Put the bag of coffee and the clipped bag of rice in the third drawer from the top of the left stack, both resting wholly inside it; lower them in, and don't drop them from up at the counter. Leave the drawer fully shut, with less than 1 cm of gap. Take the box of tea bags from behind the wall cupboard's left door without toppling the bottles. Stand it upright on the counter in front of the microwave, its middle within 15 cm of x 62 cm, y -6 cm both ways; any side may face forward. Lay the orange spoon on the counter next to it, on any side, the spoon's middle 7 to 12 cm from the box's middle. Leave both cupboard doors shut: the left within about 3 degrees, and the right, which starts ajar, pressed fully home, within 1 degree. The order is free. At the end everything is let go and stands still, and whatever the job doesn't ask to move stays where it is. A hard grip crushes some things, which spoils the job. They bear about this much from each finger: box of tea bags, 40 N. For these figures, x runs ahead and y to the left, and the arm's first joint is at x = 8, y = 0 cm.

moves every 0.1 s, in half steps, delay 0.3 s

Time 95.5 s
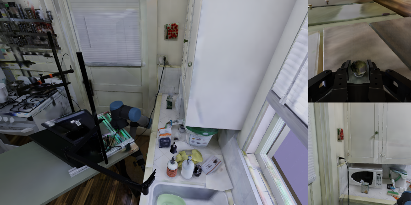C536 R479883473539526411504596529029

R501504504
R501504504
R489504505504504501490
R477504507508508501490
R462504509510514503490
R452504509514518504490
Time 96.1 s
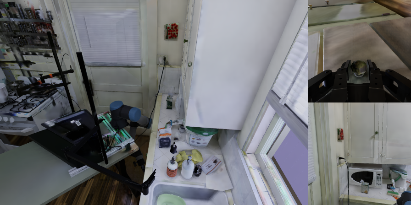C536 R479883473538526411504596529029

R444504510513524506490
R438504509513528508490
R440504510509528509490
R440506510507528509490
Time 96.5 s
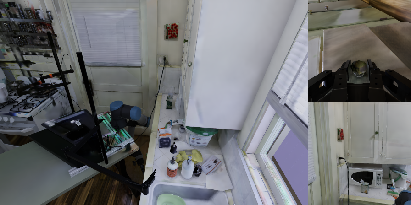C536 R475883473534528410504595532029

R456506508505522507529
R469506506503514505529
R481506503504510503529
R490506503504506501529
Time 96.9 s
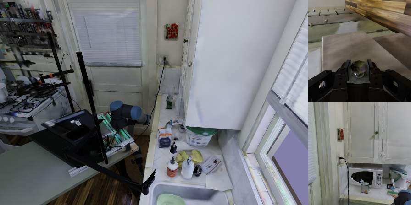C536 R468883474523533408504594534029

R493504503502504500524
R498502502502502500509
hold
hold
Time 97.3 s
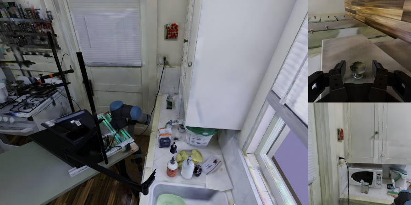C536 R466884475518534408505593535053

hold
hold
hold
hold
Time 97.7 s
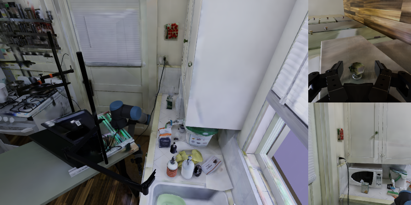C536 R465884475517535408505593536058

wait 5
R500498516502502500500
R497498534
R495486564512504500500
R493474592520506499500
R492444626535506495460
R492418654550504489460
R504388668562504477460
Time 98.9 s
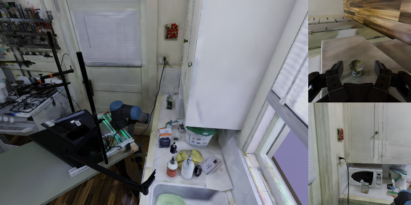C536 R465883478517536408505593537058

R517366676572504466490
R541360664575508456460
R561362650576512448472
R584402607578512449483
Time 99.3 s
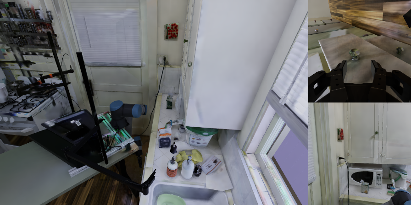C536 R465875495517551416510584553037

R603442569580512451483
R602488533570508460495
R598522508559504468500
R583544496540502477500
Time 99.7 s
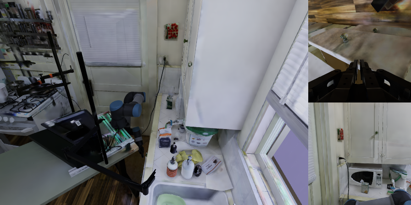C536 R473859514528573437528556578002

R568558490524500485500
R552556489513500492499
R540552492507500495499
R516538498497494504499
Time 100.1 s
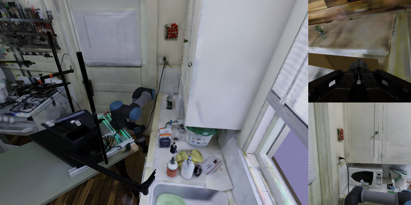C536 R483861515536581454534535587001

R497524506492488511499
R473514506482480528499
R456508508476472541499
R445506506475472549499
